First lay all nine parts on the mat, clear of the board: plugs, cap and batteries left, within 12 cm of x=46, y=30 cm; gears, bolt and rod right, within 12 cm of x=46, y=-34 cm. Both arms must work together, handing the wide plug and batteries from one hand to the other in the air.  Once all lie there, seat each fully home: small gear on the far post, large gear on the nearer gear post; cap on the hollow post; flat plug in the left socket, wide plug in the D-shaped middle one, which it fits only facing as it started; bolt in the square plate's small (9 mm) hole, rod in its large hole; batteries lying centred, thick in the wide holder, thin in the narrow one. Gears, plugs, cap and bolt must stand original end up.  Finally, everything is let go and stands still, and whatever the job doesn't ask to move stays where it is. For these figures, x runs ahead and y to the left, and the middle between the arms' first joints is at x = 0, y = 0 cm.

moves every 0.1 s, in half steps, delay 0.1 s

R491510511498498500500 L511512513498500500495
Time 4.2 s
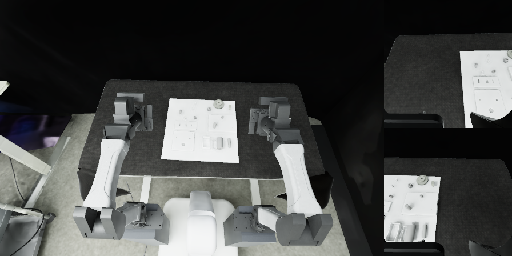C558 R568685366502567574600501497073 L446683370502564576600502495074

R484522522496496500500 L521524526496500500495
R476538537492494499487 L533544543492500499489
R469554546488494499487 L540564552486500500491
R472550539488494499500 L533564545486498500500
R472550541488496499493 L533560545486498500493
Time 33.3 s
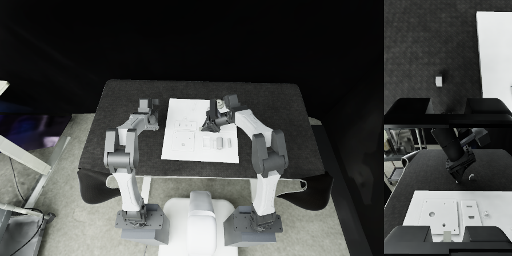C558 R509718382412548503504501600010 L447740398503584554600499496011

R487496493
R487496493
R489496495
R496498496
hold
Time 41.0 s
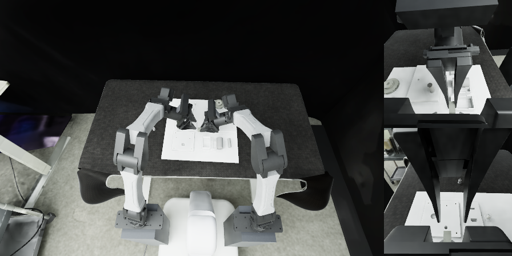C558 R507718381412548502502501600010 L503711382589545498495505400036

L506536485489494505500
L500530486489496505500
L500530486487496505500
L503530488489496505500
L505530487490494505500
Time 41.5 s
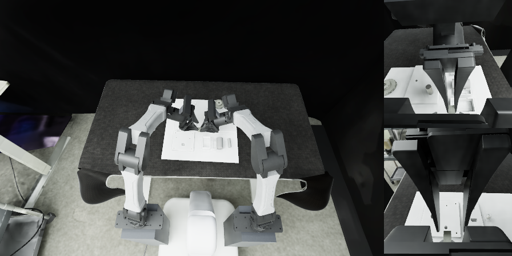C558 R507718381412548502502501600010 L505713382589545497495504400036

L503526490490494505500
L496526484489494507500
L491522487491494507500
L491522489490496505500
L491520489490496505500
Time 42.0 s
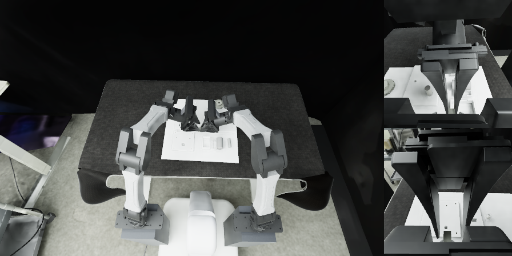C558 R507718381412548502502501600010 L507714382589546497495504400036

L491520489490496505500
L491520489492496505500
L493514493494498503500
L496504496
hold
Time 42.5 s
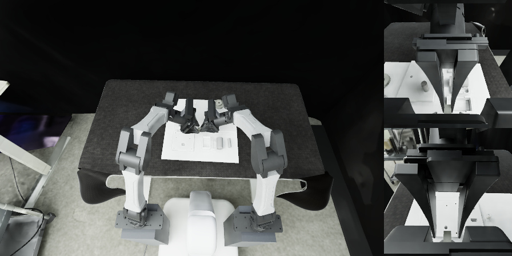C558 R507718381412548502502501600010 L506717380588548497496500400036

hold
hold
L500498500500500500464
L500498500500500500464
L500498502500500500480
L500496500500500500491
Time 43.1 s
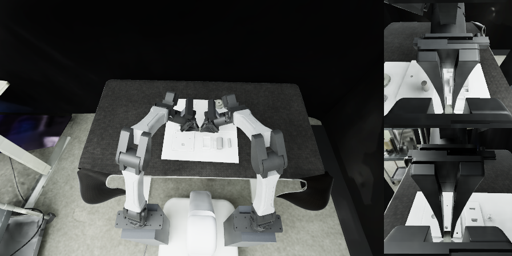C558 R507718381412548501502502600010 L506717380588548497497500400009

L502496500500500500491
L502496500500500500491
hold
hold
hold
hold
L500496502
L500496502
L500496502
L500496502
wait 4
R500500502500500500526
R502500500500500498526
R502500500500500498523
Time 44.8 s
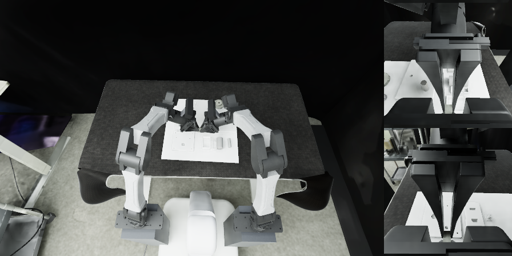C558 R507718381412548501502502600023 L506717380588548497497499400009

R500500500 L500496504
L500498504
L502498504
R508494501 L480498504
R515492504500502502500 L456498505
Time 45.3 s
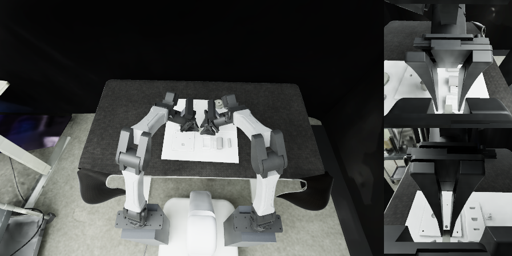C558 R508719381413549501502502600035 L506717379587548496497498400009

R515486506 L434502505502498498491
R519484508 L419504511508496497491
R525480505 L413508510510494499491
R527476507 L414512501508494499491
R525470507506498503500 L413516493506494499492
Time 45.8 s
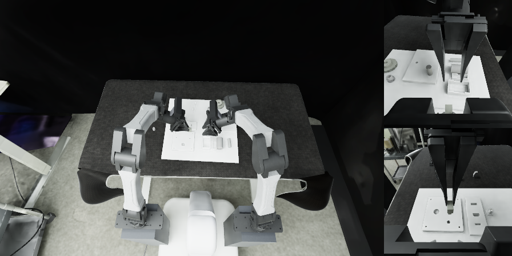C558 R511719380413550501503504600035 L492718381587549500502496400009

R515472508507498505500 L439512491506496499491
R515474508509502505500 L439510491508496499491
R517478504507504505500 L434510487506496497491
R522482500503508506500 L418510487506494497491
R520492496500506504500 L431508491508496499491
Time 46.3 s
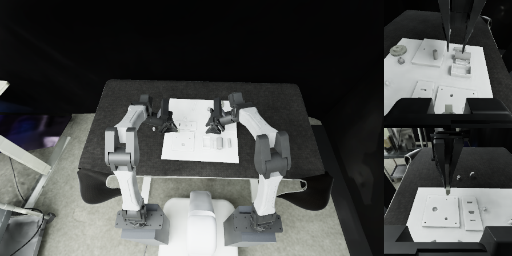C558 R514715381413550503504500600035 L477720381587549505508496400009

R519504488494512505500 L433514493508496499491
R517510486492516505500 L432520489506496499491
R520512480490520503500 L421526491506494499491
R518510482488518501500 L435526493504494500491
R520512482488522501500 L439540495504496500491
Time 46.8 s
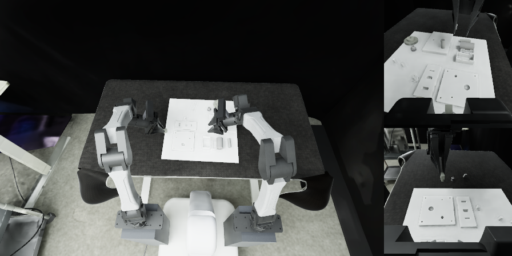C558 R517713381413548512511496599035 L462720381586549513515499401009

R520516484488526501500 L437552491500496500491
R524520479486530502500 L424560490498494500491
R520520480484524500500 L439550493
R526524477484532500500 L441548496502494502491
R530524477486540502500 L439550497504494502491
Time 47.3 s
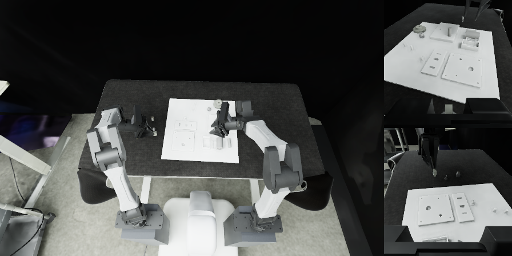C558 R519713379415547523524495597035 L449727381586548518521499402009

R535528470484548502500 L445552496
R535530468482552504500 L455554495
R537534470480554504500 L477548494
R537538468480554504500 L490544497
R537538470480554504500 L494534497
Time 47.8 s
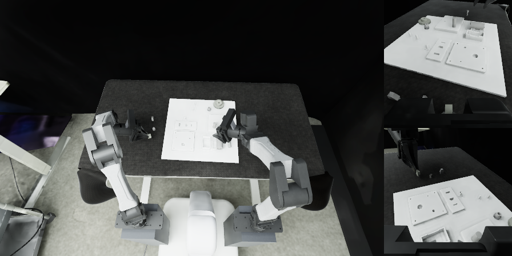C558 R525715375424545547549494587035 L442733381585548521524499403009

R537538472482556504500 L493528495
R535538474485556506500 L493524493
R533538472487554505500 L495522492
R535540472487554505500 L495522492
R537540474487556505500 L495522492
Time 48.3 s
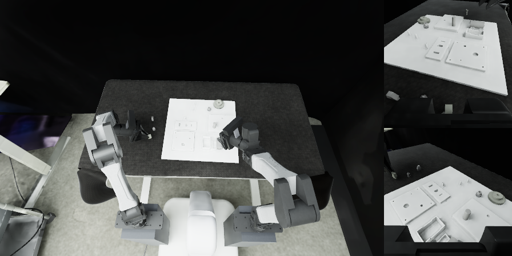C558 R531717371442545568575496567035 L441735381585548521524500403009

R537538474489556505500 L495520490
R540538476489556505500 L497516490
R540538476490556505500 L499512492
R542538475492558505500 L501506494
R542538475492554503500 L502504496
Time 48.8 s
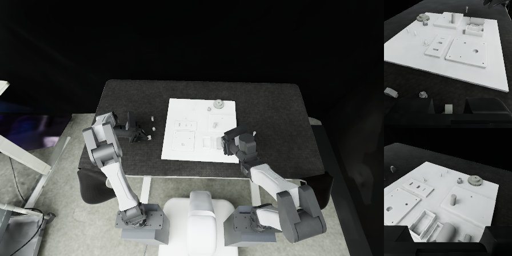C558 R537721367464545582591499541035 L441737380585548521523500403009

R540536478492550503500 L502504496
R534530480494544503500 L502504496
R527526485494530503500 L502504496
R523524485496526502500 L502504496
R520526484496526502500 L502504496
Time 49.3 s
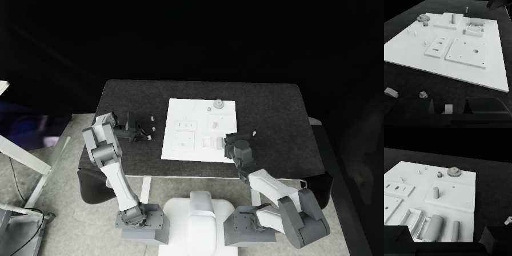C558 R542723364485546588599499517035 L441737380585548521524500403009

R518528480494526503500 L502504496
R520528480494526505500 L502504496
R518526482496522502500 L500504498
R514528482494516503500 L500504498
R508524485494508501500 L500504498
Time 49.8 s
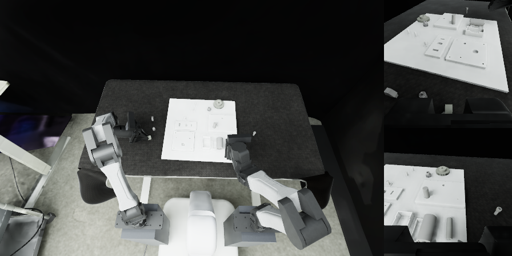C558 R544724363497545589600500504035 L441737380585548521524500403009

R505522487494504501500 L500504498
R502522486494502501500 L500504498
R502522486494502501500 L500504498
R501520488 L500504498
R499514494
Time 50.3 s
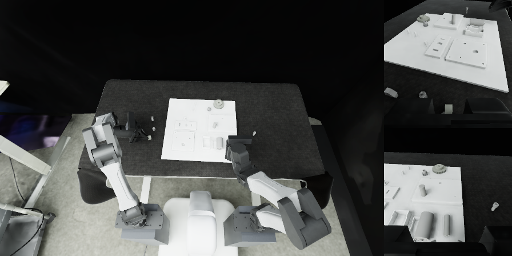C558 R545726362499546589600500501035 L441737380585548521524500403009

R500510496
R500508498
R500506498
R500504500
R500504500
hold
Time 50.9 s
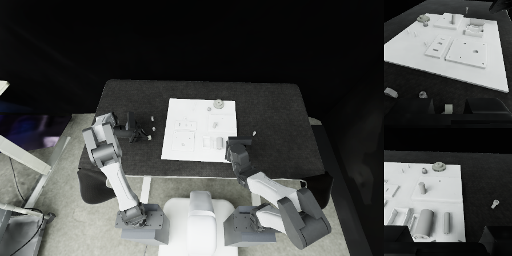C558 R545727361499547588600500501035 L441737380585548521524500403009

hold
hold
hold
R502508514 L500500498500498500526
R503516528 L500498500500498498526
R502524540 L500496500500498498522
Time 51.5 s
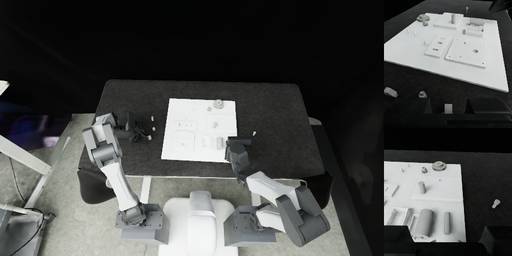C558 R545728362500547588600500500035 L441738379585549520523499403023

R501522548 L503478512506498495500
R497512551 L504476516508498495500
R493500551504496504500 L504476514508498495500
R493496545506496503500 L504470514508498495500
R494498539506496503500 L504466514508498495500
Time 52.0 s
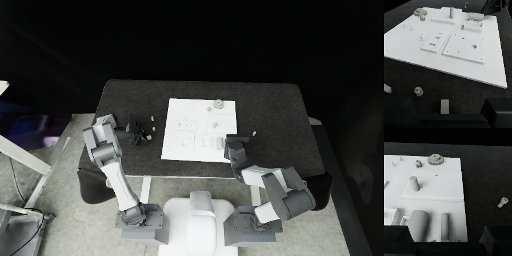C558 R546736368501550587600499499035 L440740378584550519523498403035

R496500535506496501500 L504460514508498495500
R496500533506496501500 L502454514508498495500
R497494528504496502500 L502440518510498497500
R498494522 L500426522512498497500
R498492518 L513416527514500498500
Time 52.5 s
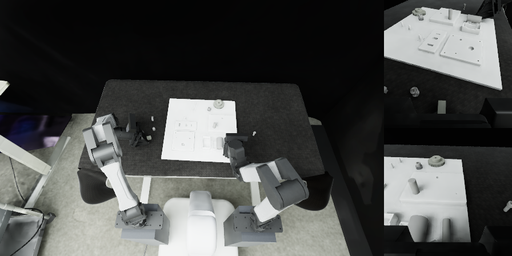C558 R545738371500548588600500499035 L441739377585550517523494403035

R498492518 L525412529518502500500
R498492516 L551412529518506500500
R498492516 L575414526518510498500
R499494512 L565426523516508496500
R499494508 L566430519513506495500
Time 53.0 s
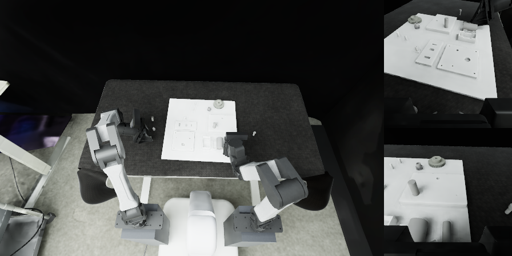C558 R545738372500548588600500500035 L448732378585551513518494402035

R499494506 L574432516511506495500
R498494504 L584428513511506493500
L569434505509506491500
L569436503507504491500
L575436504507506491500
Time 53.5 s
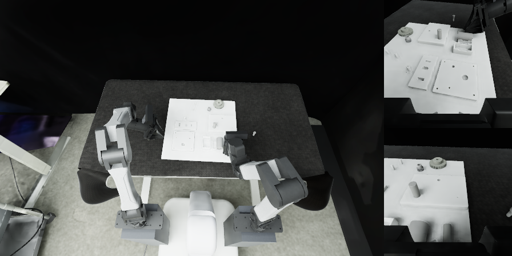C558 R545737373499548588600501501035 L461727379585551509512497401035

L587430505507508491500
L570434500507506491500
L569432505509506491500
L573430506509506491500
L579428507509508491500
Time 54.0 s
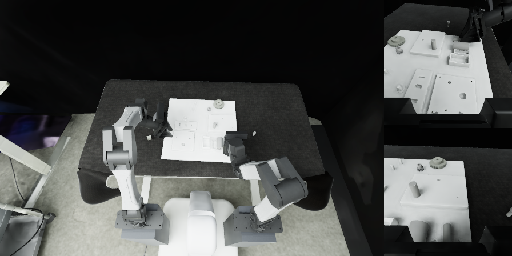C558 R545737373499548588600501501035 L474725379586551504507496400035

L567430505509508491500
L558426512511506491500
L550426519515504492500
L546426519515504492500
L546430513515506492500
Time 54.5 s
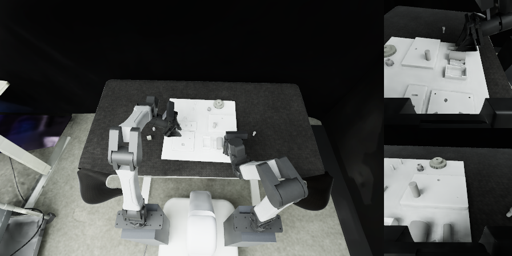C558 R545737373499548588600501501035 L485722378586551498502493400035

L540432514515504492500
L532434515515504492500
L530436515515504492500
L530436515515504490500
L530438513513504491500
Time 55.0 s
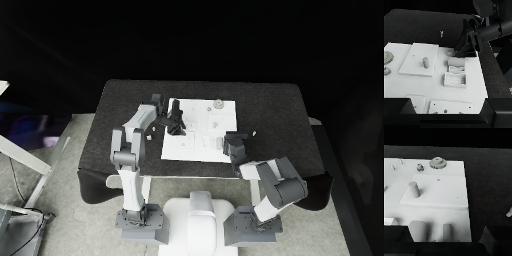C558 R545737373499548588600501501035 L490720379586551497500494400035

L530440513513504491500
L526442513513504493500
L521446512513502493500
L515450512513502493500
L513450511513502493500
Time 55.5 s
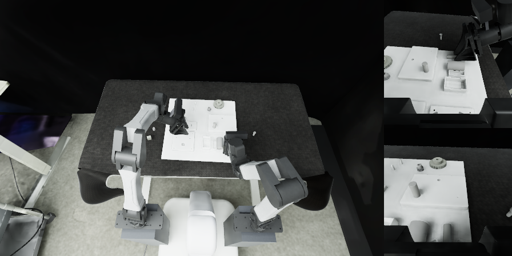C558 R545737373499548588600501501035 L493719379586551496499494400035

L513452509513502493500
L513450509513502491500
L511452509511502491500
L511456507509502493500
L508470503507502493500
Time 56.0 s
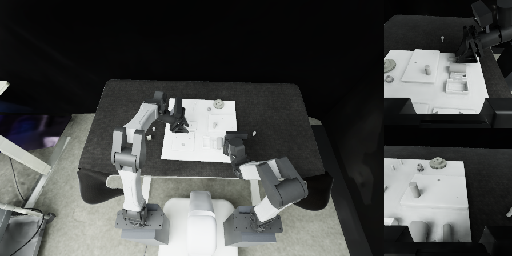C558 R545737373499548588600501501035 L493715380587550498499498400035

L506488497
L502502496
L500508498
L498508498
L498508498
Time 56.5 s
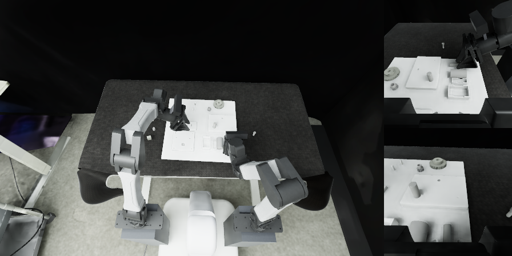C558 R545737373499548588600501501035 L494712381588547499498500400035

L498508498
L498508498
L498508498
L498508498
L498508498
L498508498
L498508498
L498506498
L498506498
L500504500
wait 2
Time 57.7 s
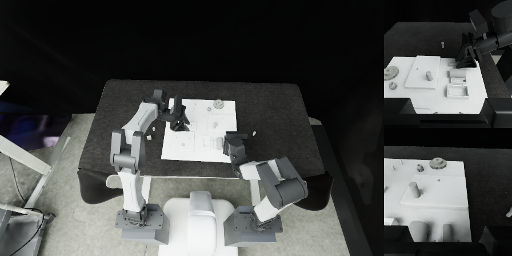C558 R545737373499548588600501501035 L494712380588547498498500400035

hold
R500502500500500500471
R500500500500500500471
R500502500500500500484
R500502500500500500494
R500502500500500500494
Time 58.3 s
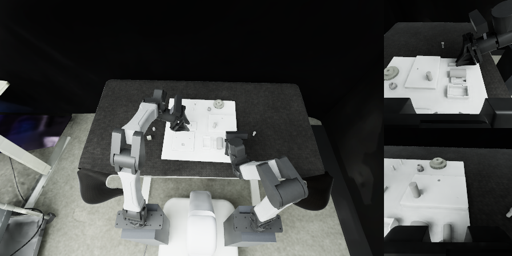C558 R545737373499548588600501501012 L494712380588547498498500400035

R500502500500500500494
R500492500
R500482500
R500472500
R498464504
R498460504504496502490
R498460504502492500490
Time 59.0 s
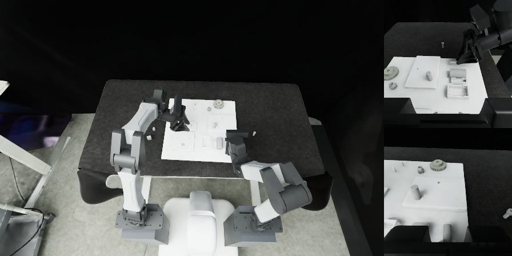C558 R545734373499548588600500501012 L494712380588547498498500400035

R496460502502480500490
R492456505502468500490
R484458504502456498490
R472460503504448498490
R458466505504444498490
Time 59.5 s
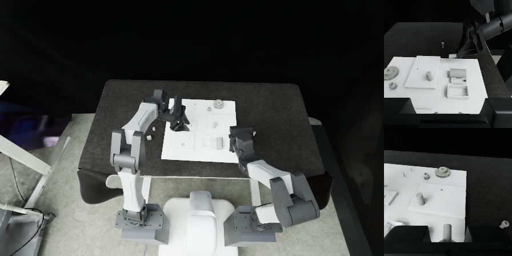C558 R547726373488548587599501513012 L494712380588547498498500400035

R450472505502442498490
R444478506502442498490
R442480506502442498490
R442492504500442498490
R442502504500444496490
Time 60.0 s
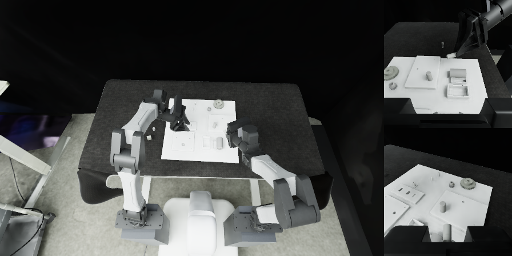C558 R539719376461547579590500544012 L494712380588547498498500400035

R442506502498444496490
R444506502498444496490
R444504504500444498490
R444506506502444498490
R442508504502444500490
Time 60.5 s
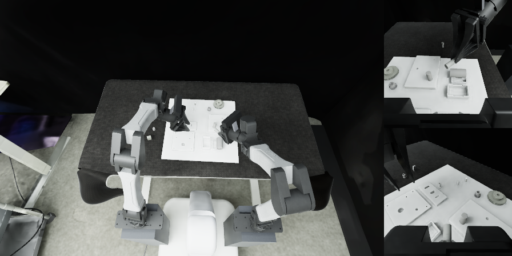C558 R529718378438548562571500571012 L494712380588547498498500400035

R440510503502444500490
R440510501502444500490
R440510501502444500490
R442508504504444500490
R440508505506444501490
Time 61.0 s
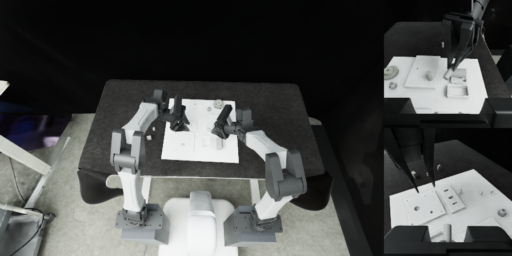C558 R521717380422550539546502589012 L494713380588548498498500400035

R452508501508458501490
R456510499506462503490
R459514496502466502490
R458516501502466502490
R466516498504472500490
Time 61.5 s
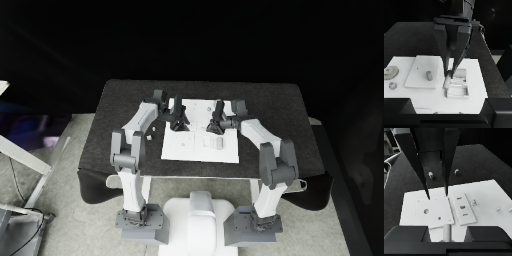C558 R514717381415549520524502597012 L494713380588548498498500400035

R468516498504474502490
R470514497502476502490
R470518499500476500490
R468520499500476500490
R470520499502478500490
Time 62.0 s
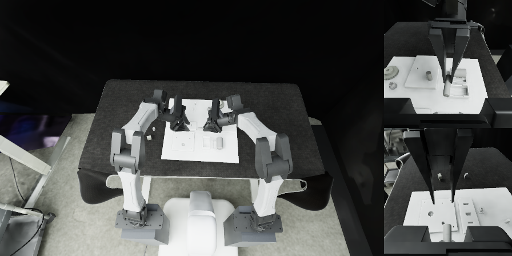C558 R511716382413549509511501599012 L494713380588548498498500400035

R475518497502484502490
R481520496500488502490
R485520494498492500490
R487522493496494500490
R487522493496494500490
